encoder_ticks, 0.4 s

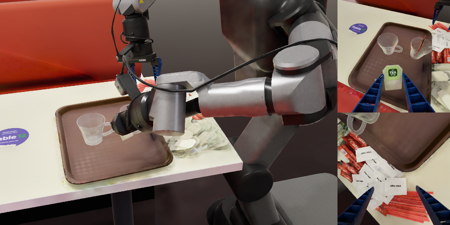R joints -60 -86 67 -112 78 -63 84, 300 -242 68, -8 30 -95, 67 -69 -27, 91. L joints -59 77 -64 -100 -47 -35 -29, 435 124 143, 28 -75 -60, -93 -37 3, 37. Camera 545 1001 739, -22 -82 -53, -97 26 0
1364,1066,2805,779,2934,1329,2998,91,1379,2928,1323,914,1509,1651,1722,37

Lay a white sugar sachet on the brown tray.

1371,1062,2808,776,2934,1335,2994,91,1421,2895,1369,969,1554,1632,1805,27
